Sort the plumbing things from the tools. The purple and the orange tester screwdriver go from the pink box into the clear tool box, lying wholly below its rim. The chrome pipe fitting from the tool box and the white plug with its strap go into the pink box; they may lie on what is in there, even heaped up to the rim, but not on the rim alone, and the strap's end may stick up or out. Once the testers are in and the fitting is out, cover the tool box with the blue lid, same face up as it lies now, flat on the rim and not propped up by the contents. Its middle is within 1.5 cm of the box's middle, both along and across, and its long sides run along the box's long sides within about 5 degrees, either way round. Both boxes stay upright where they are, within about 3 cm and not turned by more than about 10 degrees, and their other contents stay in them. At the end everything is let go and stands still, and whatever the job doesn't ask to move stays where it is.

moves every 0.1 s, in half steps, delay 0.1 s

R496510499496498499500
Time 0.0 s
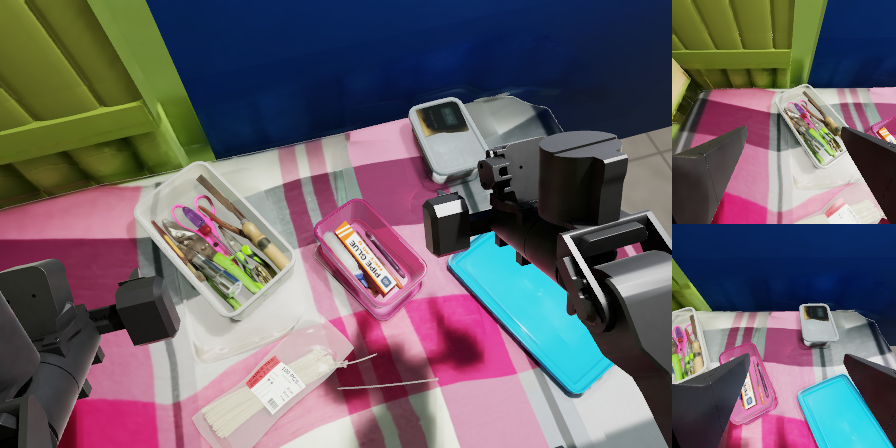C565 R546626318481565573597500525087 L437623286482563576597500524087

R492520498493494496500
R485538496487490493491
R479548493484486490491
R470566490476480488490
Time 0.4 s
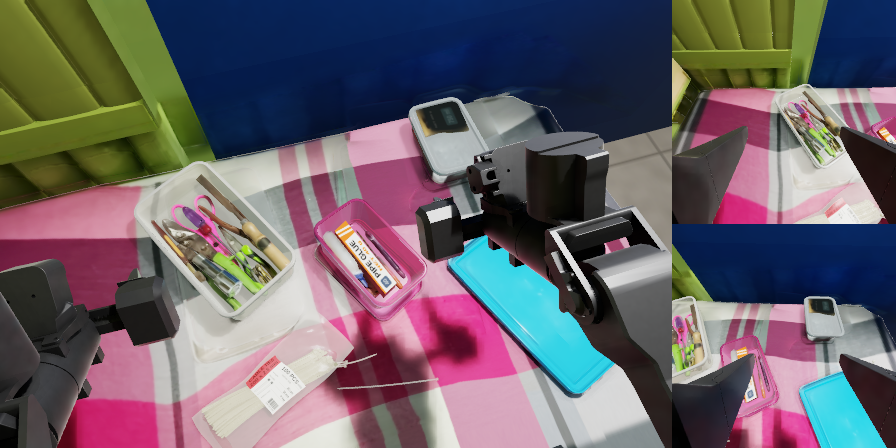C565 R544632318480570568595499530077 L437623286482563576597500524086

R464576489473476485493
R458592485467472483486
R456600485466470481490
R458594487467472483488
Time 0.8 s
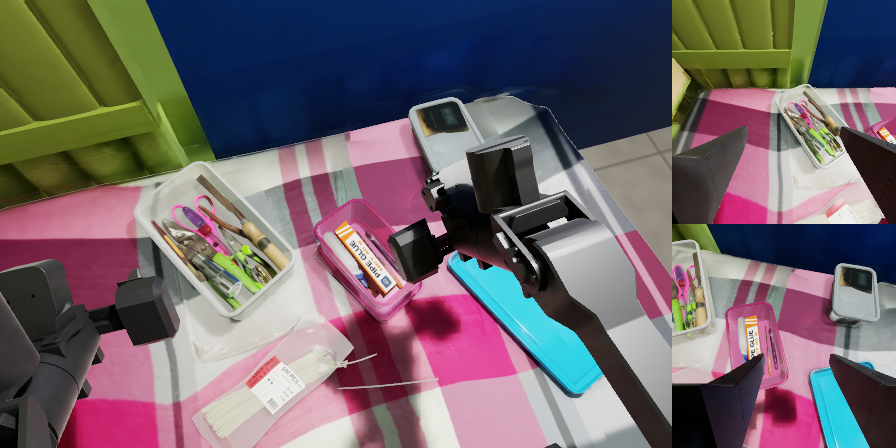C565 R536648315478585548588497547056 L437623286482563576597500524086

R462584488471474484495
R470566490476480488492
R475550492482484489500
R483534494487490493500
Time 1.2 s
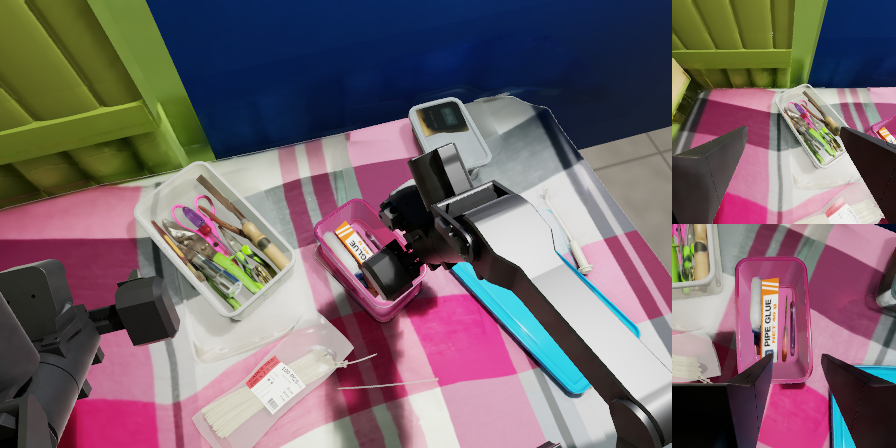C565 R530664311480594527579499561043 L437623286482563575597500524086

R488524497491492496500
R494510500496496499500
R500504502
hold
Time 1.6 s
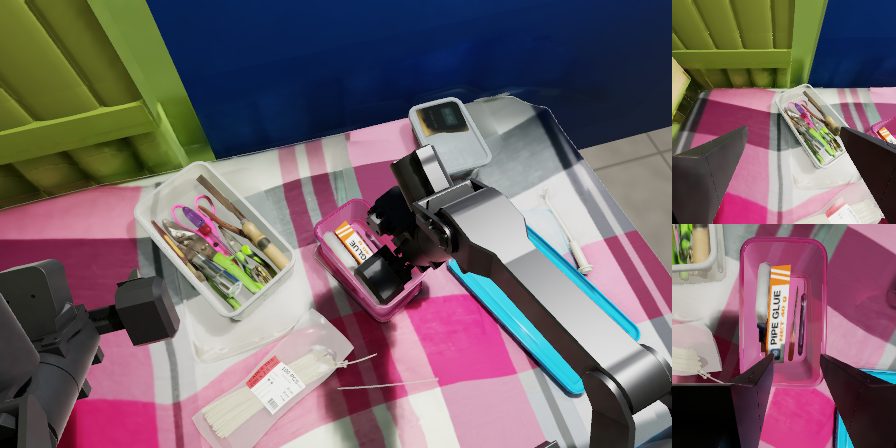C565 R528668311482596521576500565042 L437623286482563575597500524086

hold
hold
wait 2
R502506500496502493465
R504514501493502488465
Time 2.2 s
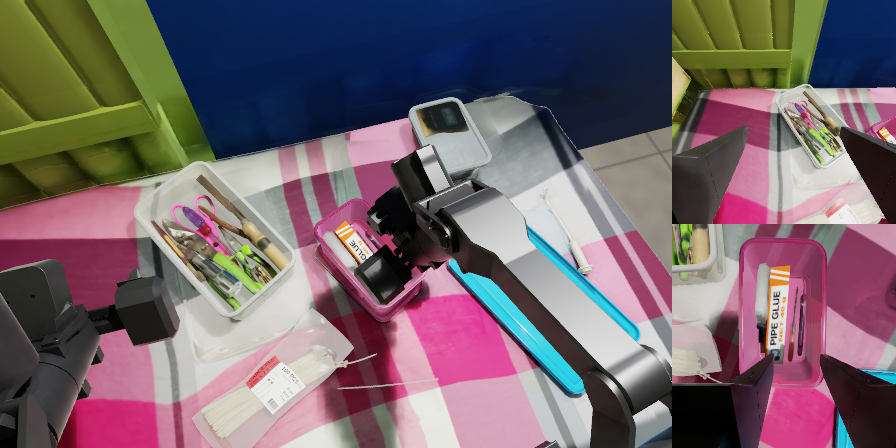C565 R528668311482596521576500565035 L437623286481563576597500524086

R507526504487506478480
R507536504483508471500
R510544502478510463507
R512548503476510459500
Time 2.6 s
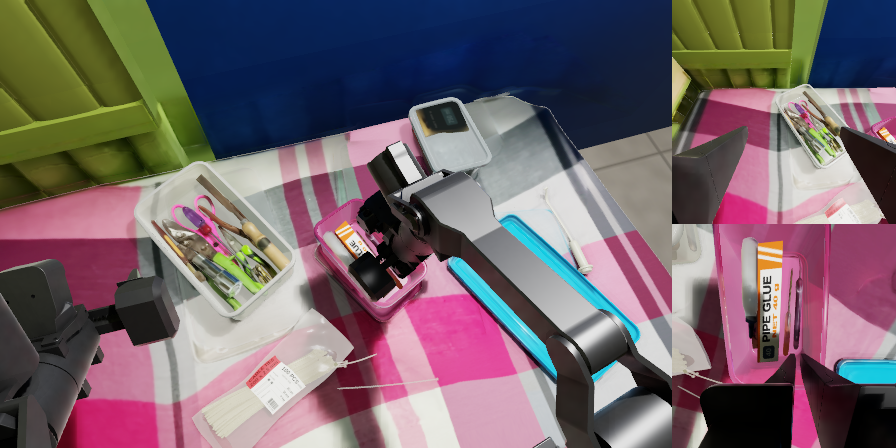C565 R529674311499599512578493562005 L437623286481563576597500524086

R509552504486508474500
R503552505496502491500
R501550504
R500548502
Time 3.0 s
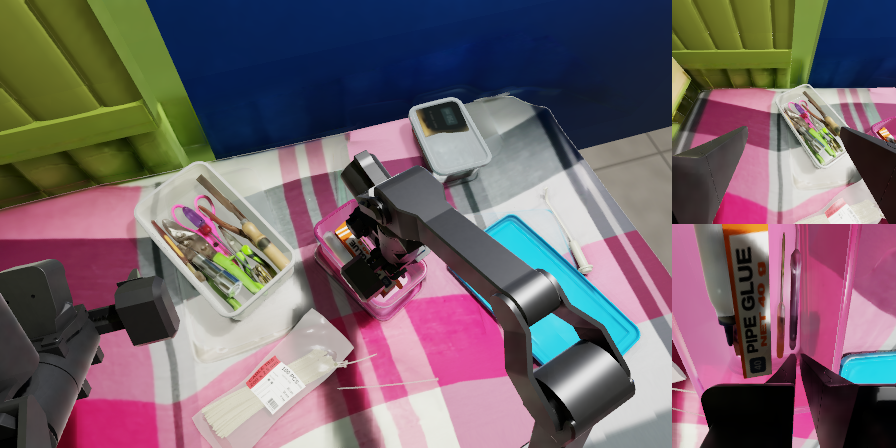C565 R531684312515599504579486560004 L437623286481563576597500524086

R500536500
R500526500
R498510500
R498504500
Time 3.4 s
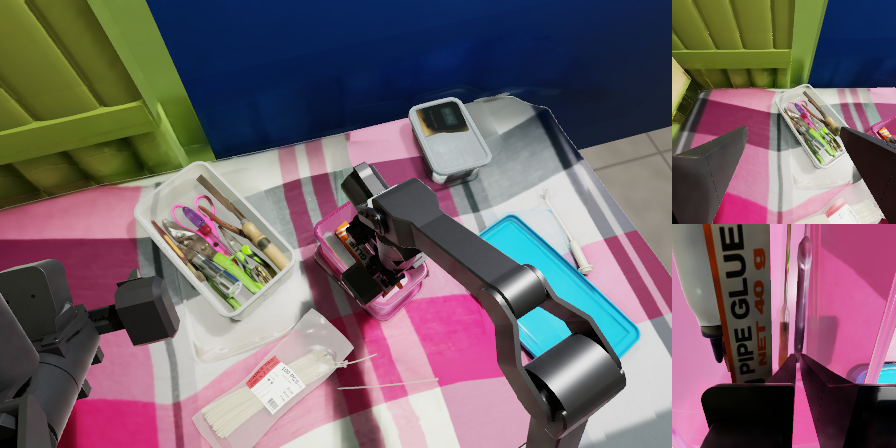C565 R531690312515599504579486560004 L437623286481563576597500524086

R497502497500500502507
R495498497500502502507
R493498494500500500524
R493496496500500500519
